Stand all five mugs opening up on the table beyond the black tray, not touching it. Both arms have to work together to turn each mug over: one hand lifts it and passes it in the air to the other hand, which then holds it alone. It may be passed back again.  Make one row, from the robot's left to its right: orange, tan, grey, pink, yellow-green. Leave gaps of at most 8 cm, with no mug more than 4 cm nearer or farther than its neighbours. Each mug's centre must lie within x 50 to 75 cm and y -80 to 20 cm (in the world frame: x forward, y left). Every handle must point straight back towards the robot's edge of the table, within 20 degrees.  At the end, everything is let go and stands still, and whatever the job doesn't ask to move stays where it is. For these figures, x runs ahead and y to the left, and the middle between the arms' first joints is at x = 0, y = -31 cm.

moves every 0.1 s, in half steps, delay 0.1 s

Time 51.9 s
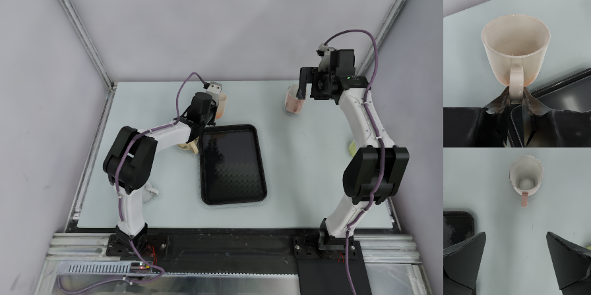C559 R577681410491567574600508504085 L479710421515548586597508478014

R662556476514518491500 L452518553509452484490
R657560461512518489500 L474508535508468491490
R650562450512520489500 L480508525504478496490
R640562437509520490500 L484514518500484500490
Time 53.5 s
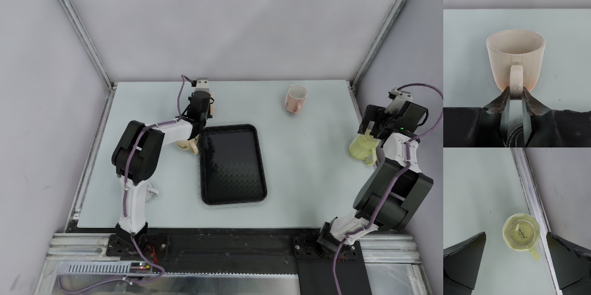C559 R627698387521559578597500474085 L473712428500543590600501500014

R499514499 L500502497
R501508501 L500502497
R501506501 L500502497
R500506500
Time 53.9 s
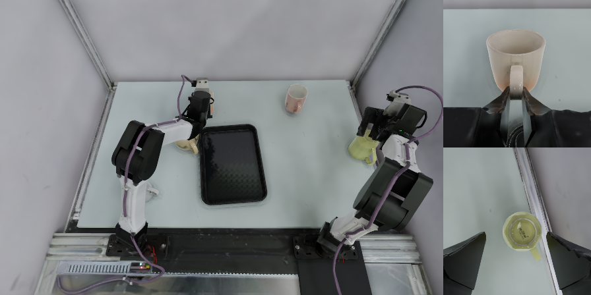C559 R627699387520559578597500475085 L473712428500543590600501500014

R500508500
R499508499 L500502497
R499508499
R500508497
R499508499
R500508500 L500502497
R500506500 L500502497
R500506500
hold
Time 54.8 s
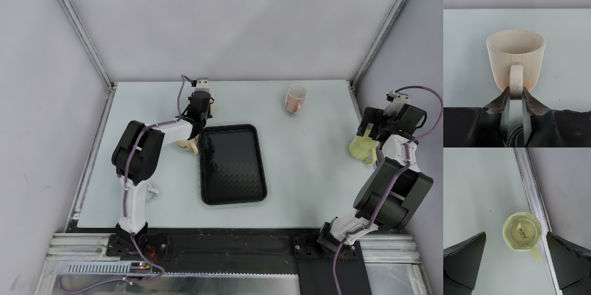C559 R627700387520559578597500475085 L473712428500543590600501500014

L500502497
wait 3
L500502497
R503500500 L501504499
R504502501 L503508500499498501490
R510510504 L510518507499494501490
R516516506 L515528513499492501490
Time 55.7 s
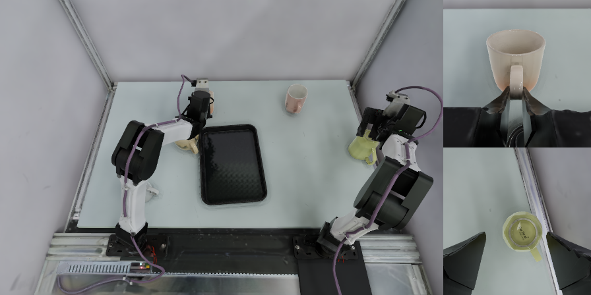C559 R627701387520560578597500475085 L473712428500543590600502499014

R520530510 L519542520500488500490
R522540514504498498500 L523558526501486499490
R516552515506496497500 L521568519500486500490
R512560514506496497500 L518576510499488501490
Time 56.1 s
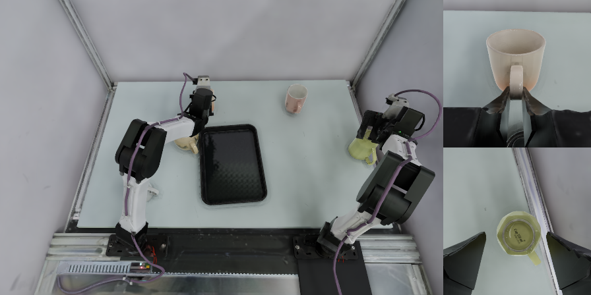C559 R630708388520562576597501474085 L474712432497542591600501503014

R506554514507496495500 L513580501497492503490
R506542514508496494500 L510584495494494503490
R508526515511496494500 L507582490492496503490
R507516517511496494500 L505582488490496505490
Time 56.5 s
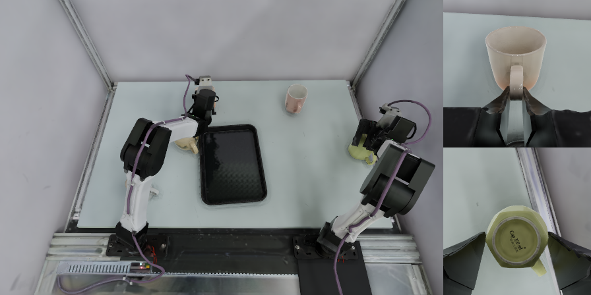C559 R629719387519564575597502474085 L475713434495539592600499506014

R506506514510496492500 L505578486490496505490
R505500512508496494500 L505578486489498506490
R505494510508496494500 L503578484489498506490
R503492508507496495500 L503578484489498506490
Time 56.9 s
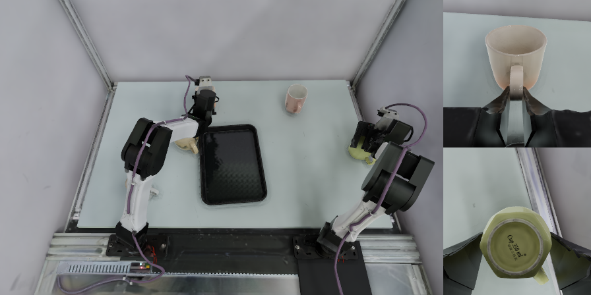C559 R630721388519562576597501474085 L475714434495539592600499506014

R502494507506496497500 L503574484489498506490
R500494506506496497500 L500566482488500505490
R500494506 L496546483490500505490
R500496503 L494522489493500502490
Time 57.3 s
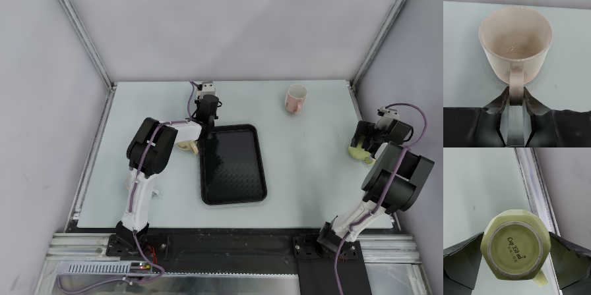C559 R630721389519560578597501475085 L477723433494542591600501507014

R501496501 L494504495
L494500497
R501498501500500500460 L493500496497500503533
R500498500500500500460 L494500497497500503533
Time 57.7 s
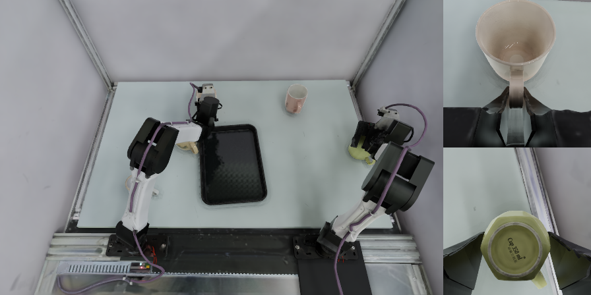C559 R630720389519559578597500476077 L477724432494543590600501507016

R500500500500500500460 L496498499499500501529
R500500500499502501460 L499484507
R500500500499502501460 L503478511507500498500
L503478511507500498500
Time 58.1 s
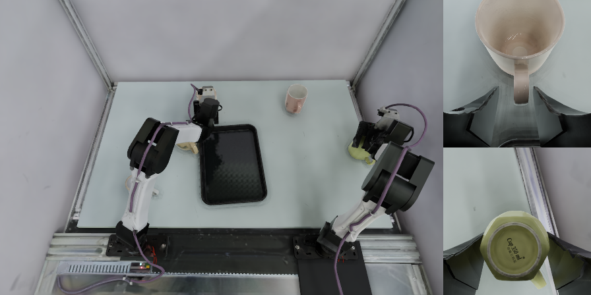C559 R630720389519559578597500476077 L476726431493546589600503507046

L505478510508500497500
R503488506501500499490 L503474508508500497500
R506474511506500497490 L505472507506500497500
R508450515508500494490 L504462496506500497500
R511428521512500492490 L505450486506500497500
R503398530517498493490 L506432470506500497500
R495368539522498496490 L506414457506500497500
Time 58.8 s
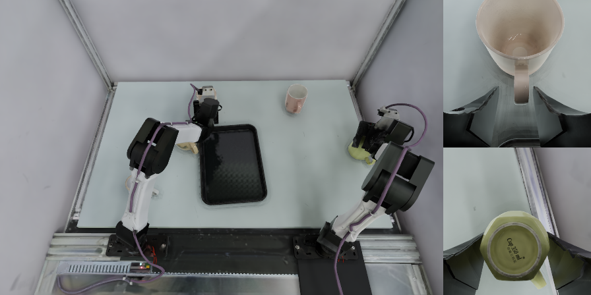C559 R630720389518560578597501476077 L475725430493546589600503507046

R463356553526494510490 L514396451507506495512
R431350567531492522490 L520390448507512493512
R382362580532488542490 L526386448507530490509
R344382580530484559490 L531382450506548487500
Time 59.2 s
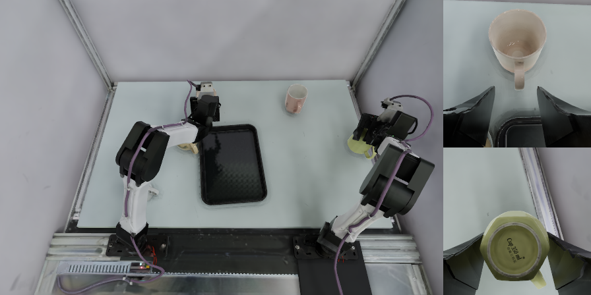C559 R626711393514559580597508477077 L476712425497542590600500503057

R321394567522484574490 L541370443513570485500
R315394559517484580490 L545356438522584485500
R314384548511486583490 L540346423532594488500
R312376541507486585490 L544334413542600489500
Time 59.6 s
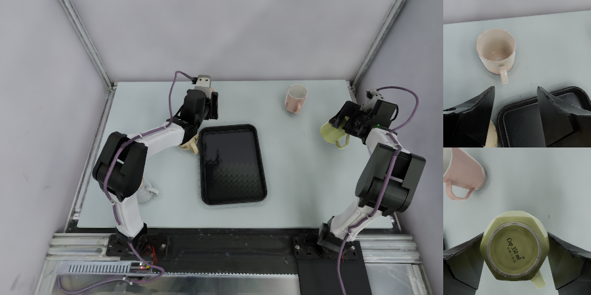C559 R597706402486558580588544483077 L480691415530536589595493471057

R310374525500486586490 L547330389553604492500
R308374513493484588490 L546330369561608495500
R309372497485484586490 L536346349567604501500
R311368486479482586490 L528358340571602502500
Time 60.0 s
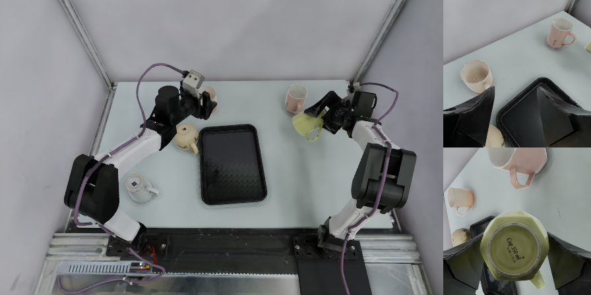C559 R570698403460555574566573481077 L483668400568514572573500431057

R313364472470482584490 L520390346565588505500
R317364459465480584490 L515418360560578505500
R323362446455478580490 L513450396544558508500
R327360435447476579490 L510476426530542506500
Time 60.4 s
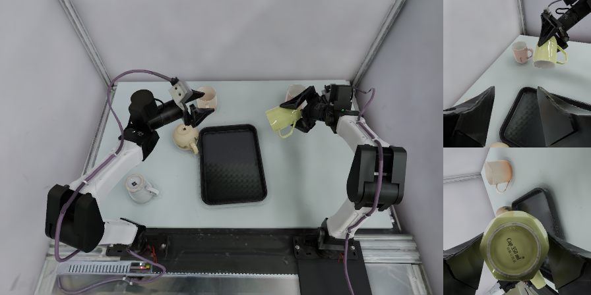C559 R543689399437550559539586468077 L484652381590497544544524413057

R336358425442476574490 L508492456517526505500
R344360416437474570490 L504502474509516502500
R370372418441476560490 L501502484506508503500
R393380422446478551490 L498502490504506501500
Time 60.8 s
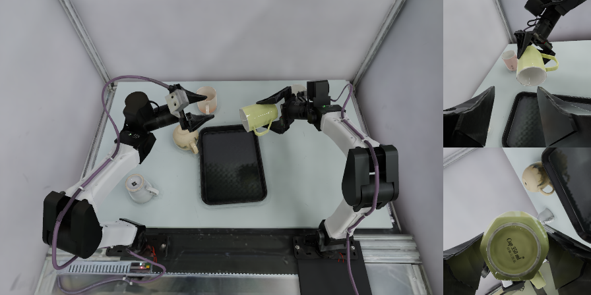C559 R520678389419545537518581444077 L485650377594496535535530411057

R429394441462482539490 L498502493
R454404459476486530490 L498502493
R474414472490490523490 L498502493
R485424478498492517490 L498500496
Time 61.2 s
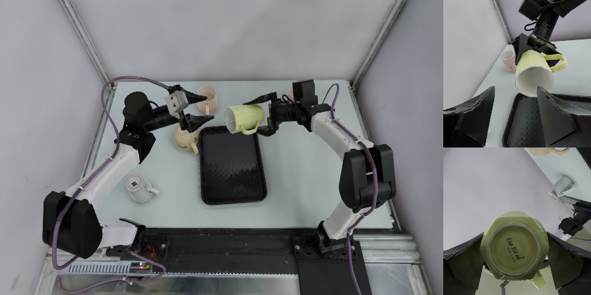C559 R512673384413541527511570429077 L485651376594496534533531411057

R488430481504492514490
R488430481508490512490
R488430481509490514490
R488430481511490512490
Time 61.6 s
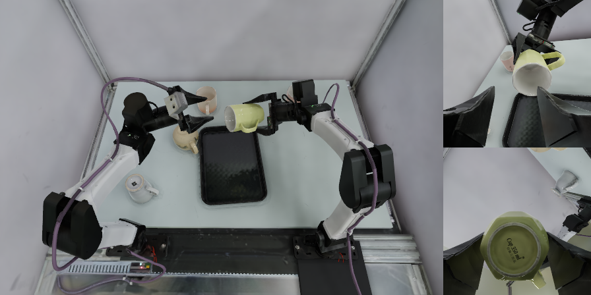C559 R512673384413541526510568427077 L485651375594496533533531411057

R488436481511490512490
R492450482509492508490
R495468488506494505490
R500488494
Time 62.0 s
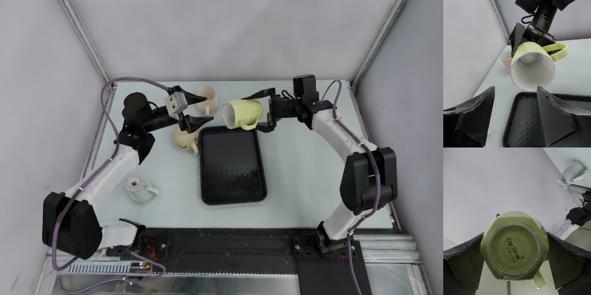C559 R510664382409535524510572431077 L485651375594496533533531411057

R501506501
R503514506
R503514506
R503514506
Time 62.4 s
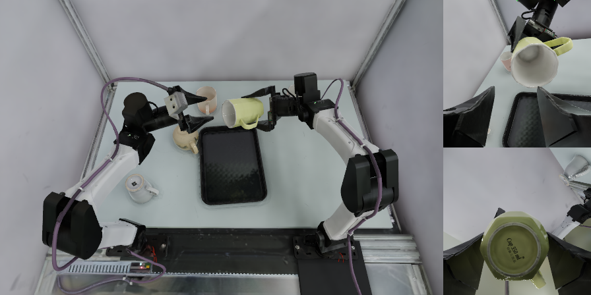C559 R510663381409534523510572432077 L485651375594496533533531411057

R502512507
R502512507
R502510507
R502510507
R500510506
R500510506
R500510506
R500510506
R500508506
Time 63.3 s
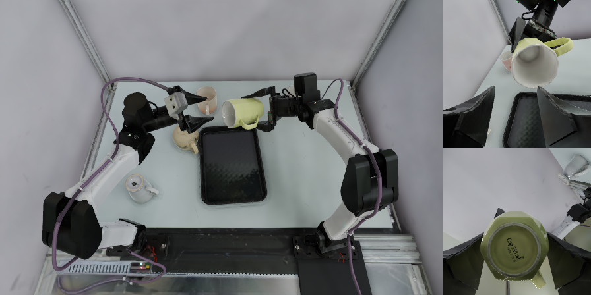C559 R510663381409534523510572431077 L485651375594496533533531411057

R502506504
R500502503
hold
hold
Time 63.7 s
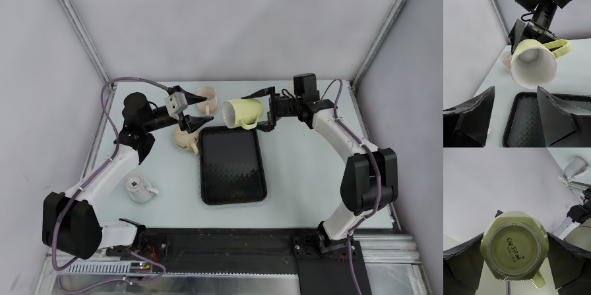C559 R510664382409535523510571430077 L485651375594496533533531411057

L501500501
L503502506
L512504514500500497500
L522506523498500496500
L541510532
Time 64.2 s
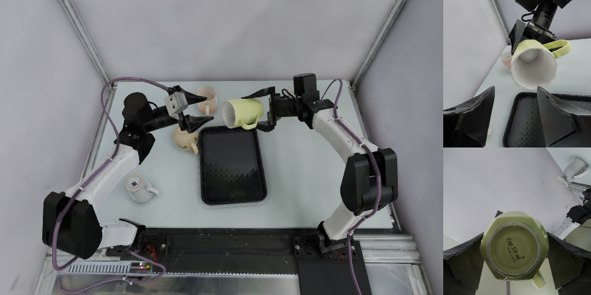C559 R510664382409535523510571431077 L485651377594496533533532411057

L554510538497500494500
L566502535500500494500
L567496533503498494500
L557494530503496494500
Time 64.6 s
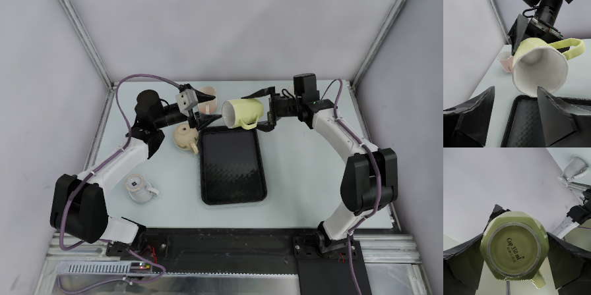C559 R510664382409535523510571431077 L493655381595497532531529410057

L548492524503496494500
L534492519503496494500
L525490514503496494500
L517488508
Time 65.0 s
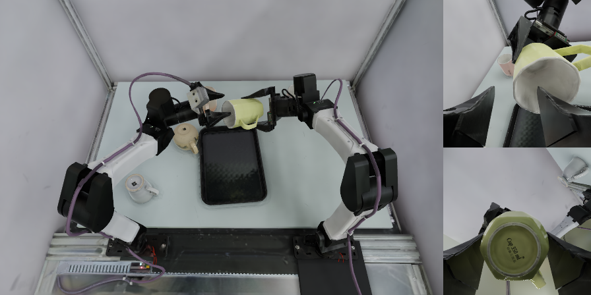C559 R510664382409535523510571431077 L498656384594496533532529410057

L514486505
L513486504
L513488504
L513488501
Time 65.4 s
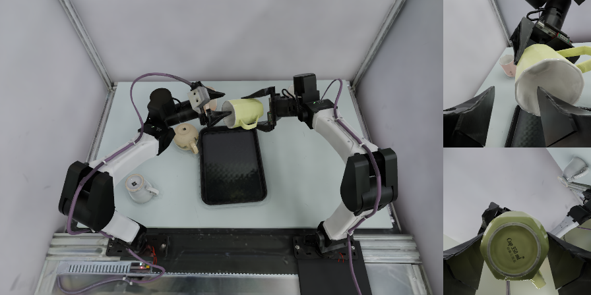C559 R510664382409535523510571431077 L498656385594495533533530411057

L511490502
L507496501
hold
L499502501499500501460
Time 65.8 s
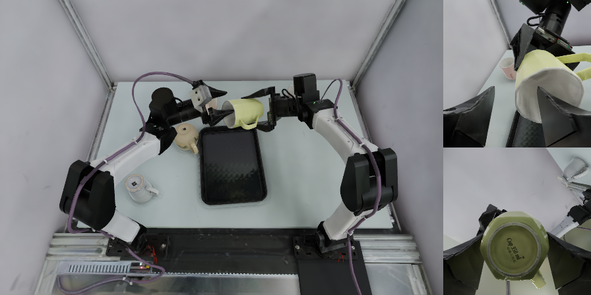C559 R510664382409535523510571431077 L500655385594493533534530411057

L500502500499500501460
L500502500499502501460
L499504499499502501481
L500504497499502501486
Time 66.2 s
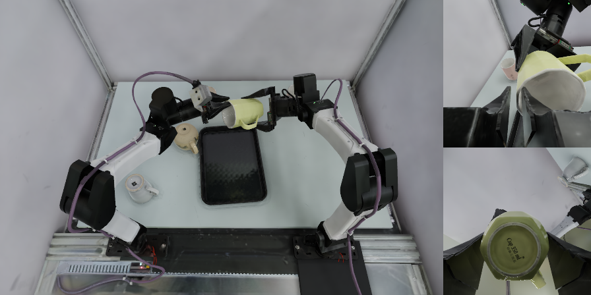C559 R510664382409535524510572431077 L500654385594493533533530410006

L496502502499498501494
L496502502499498501494
L496502502499498501494
L496502502
L496502502
L497502500
L497502500
L497502500
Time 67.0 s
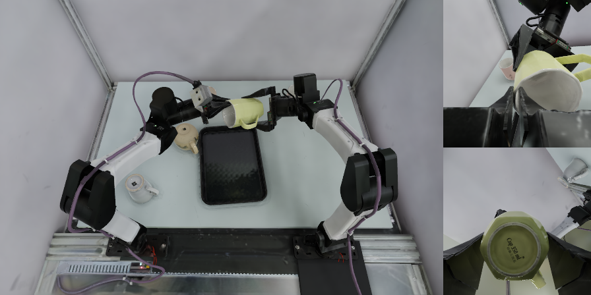C559 R510664382410535524510571431077 L500654385594494533533530410006

hold
hold
R500500497501500501514
R500498497501500501510
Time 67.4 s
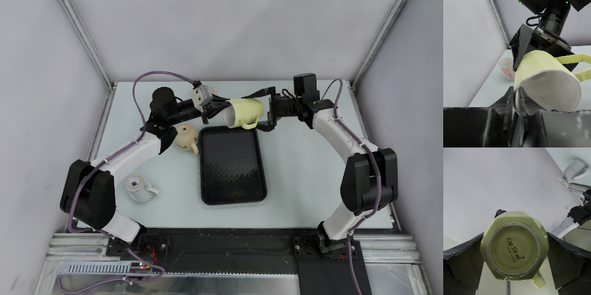C559 R510664382410536524510571430077 L500655385594494533533529410006

R500500497501500501509
R501502499 L500492497506502497494
L503486494508506497495
L504484493508506497495
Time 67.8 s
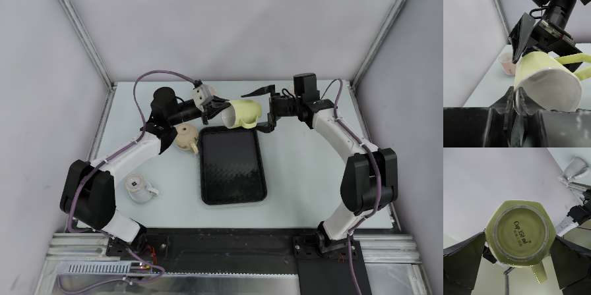C559 R510664382409535523510572431086 L500657386593497536535526410006

L504484493508506497495
R504506501 L504486493508506497495
R507506501 L504486493508506497495
R519512509 L504488493506504497495
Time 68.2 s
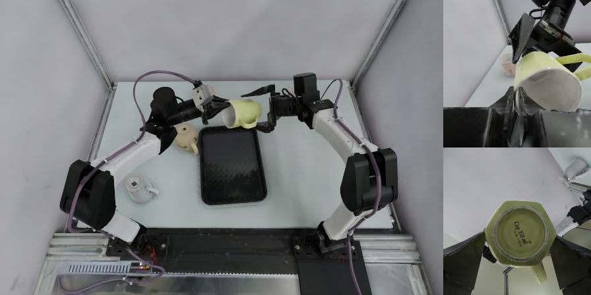C559 R510663382409534523510573432086 L500656385594496535534528410006

R530518514 L503490494506504497495
R548526524 L501494499
R564534533497502494500
R572536530505500494464 L502502507497496500495
